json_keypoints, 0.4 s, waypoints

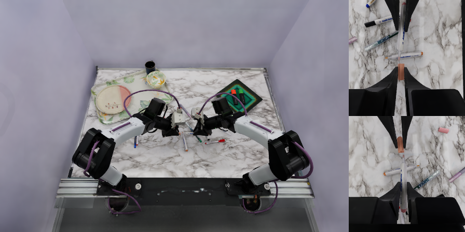R 246 -57 102, 2 82 -57, 100 -5 -5, 12. L 244 28 102, 2 -83 -56, -100 -6 5, 11. Camera -160 54 966, 50 -1 -87, 0 -100 1
{"right": {"points": [243.8, -155.9, 170.4, 229.7, -56.2, 103.1, 262.0, -57.9, 101.7]}, "left": {"points": [241.4, 127.1, 169.0, 228.6, 26.8, 102.5, 259.6, 28.6, 101.0]}}

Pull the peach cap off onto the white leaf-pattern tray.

{"right": {"points": [243.8, -155.9, 170.4, 235.7, -56.4, 103.0, 255.7, -57.4, 102.1]}, "left": {"points": [228.4, 170.4, 169.6, 262.6, 75.5, 103.8, 280.4, 84.5, 103.1]}}
